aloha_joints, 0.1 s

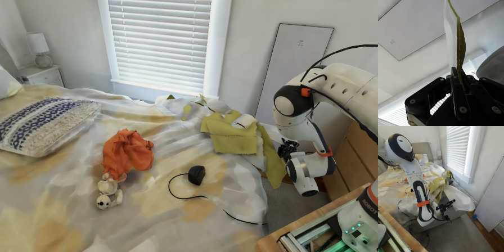R joints 13 77 -19 -124 -146 80 148, 521 -230 28, 90 -43 6, 29 47 -84, 8. Camera -68 646 712, 75 -35 -56, -40 -91 4
[0.234, 1.336, -0.331, -2.172, -2.540, 1.390, 2.588, 0.09]

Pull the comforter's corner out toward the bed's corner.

[0.235, 1.361, -0.324, -2.156, -2.540, 1.368, 2.587, 0.01]
